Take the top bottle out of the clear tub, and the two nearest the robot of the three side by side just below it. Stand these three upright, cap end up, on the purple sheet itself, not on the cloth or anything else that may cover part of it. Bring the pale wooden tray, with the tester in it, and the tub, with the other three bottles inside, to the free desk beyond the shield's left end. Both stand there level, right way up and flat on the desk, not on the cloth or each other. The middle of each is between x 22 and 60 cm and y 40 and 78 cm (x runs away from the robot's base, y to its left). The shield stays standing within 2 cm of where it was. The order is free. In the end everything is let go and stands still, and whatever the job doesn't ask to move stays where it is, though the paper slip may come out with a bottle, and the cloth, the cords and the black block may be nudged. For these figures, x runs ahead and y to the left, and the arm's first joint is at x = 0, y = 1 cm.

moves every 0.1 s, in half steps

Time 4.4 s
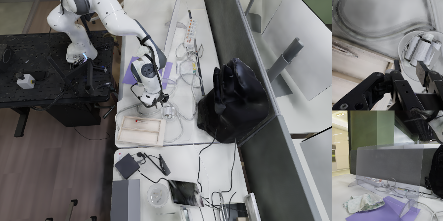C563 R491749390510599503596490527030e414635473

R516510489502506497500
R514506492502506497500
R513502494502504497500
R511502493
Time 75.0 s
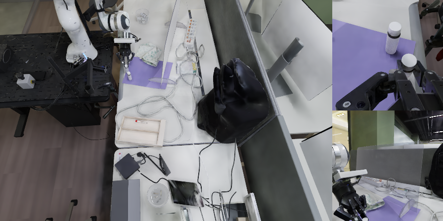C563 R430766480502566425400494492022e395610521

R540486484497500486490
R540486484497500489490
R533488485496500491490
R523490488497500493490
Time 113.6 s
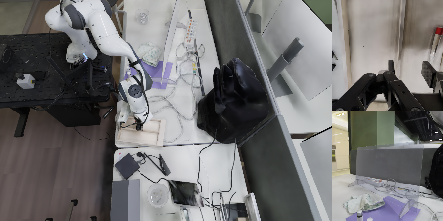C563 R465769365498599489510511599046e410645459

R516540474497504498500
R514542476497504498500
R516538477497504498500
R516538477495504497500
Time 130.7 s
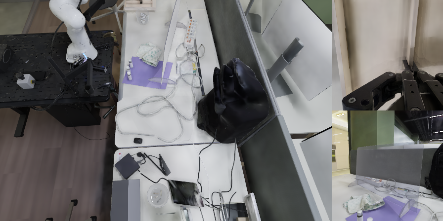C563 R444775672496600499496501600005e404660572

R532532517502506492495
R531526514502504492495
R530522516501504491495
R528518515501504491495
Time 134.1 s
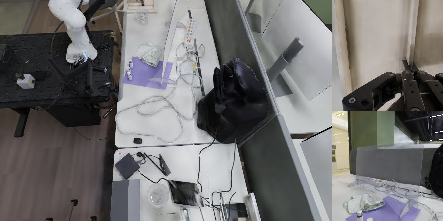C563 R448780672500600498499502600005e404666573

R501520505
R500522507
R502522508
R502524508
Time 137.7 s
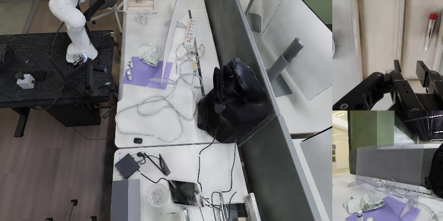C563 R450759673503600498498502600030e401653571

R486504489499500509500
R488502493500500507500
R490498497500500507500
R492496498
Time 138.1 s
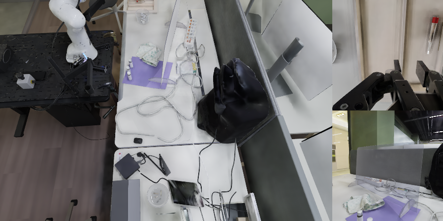C563 R449760672501600498499502600030e402653570

R496496500
R498496499
hold
hold
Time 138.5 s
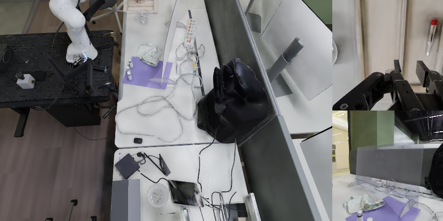C563 R448759672499600498499502600030e402653570

hold
hold
hold
hold
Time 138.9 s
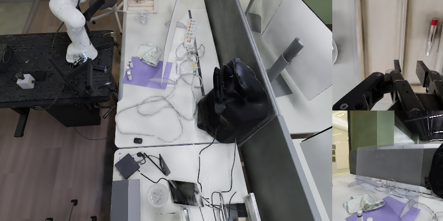C563 R448759672499600498498502600030e402653570

hold
hold
hold
hold
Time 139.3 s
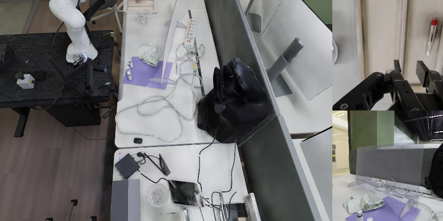C563 R448759672499600498498502600030e402653570

hold
hold
hold
hold
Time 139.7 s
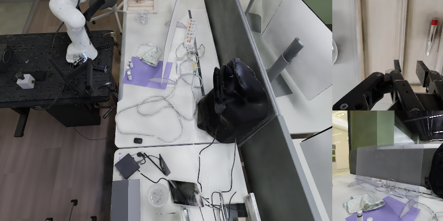C563 R448759672499600498498502600030e402653570

done
